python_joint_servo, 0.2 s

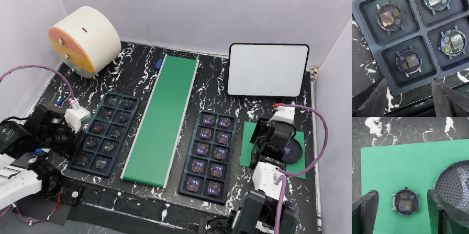R joints -11 66 23 16 -5 -2, 331 -356 98, 89 -8 -44, -9 -100 1, 50. L joints -23 30 34 -61 0 0, 126 249 99, 53 -21 -82, -38 -92 0, 45. Camera -192 -159 888, 54 13 -83, 23 -97 0
right.servo_j([-0.191, 1.149, 0.402, 0.273, -0.091, -0.033])
right.gripper.move(0.050)
left.servo_j([-0.404, 0.522, 0.601, -1.059, -0.003, -0.008])
left.gripper.move(0.045)

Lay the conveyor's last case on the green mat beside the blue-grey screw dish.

right.servo_j([-0.192, 1.148, 0.405, 0.269, -0.096, -0.026])
right.gripper.move(0.049)
left.gripper.move(0.044)
